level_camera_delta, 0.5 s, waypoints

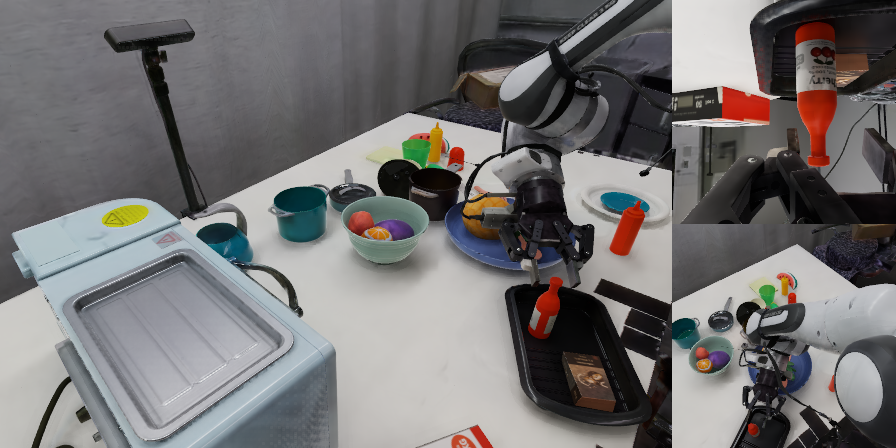R 316 417 486, -10 43 -90, 99 -2 -12, 51. Camera 512, -1 54 84, 100 3 0

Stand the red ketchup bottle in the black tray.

R602477593552518476515
